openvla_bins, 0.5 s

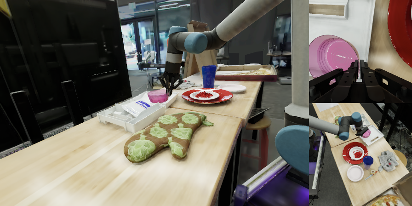R 75 -55 793, -10 91 40, 93 22 -28, 4. Camera 280, -10 -94 -33

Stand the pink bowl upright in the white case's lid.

128 133 129 128 128 127 66
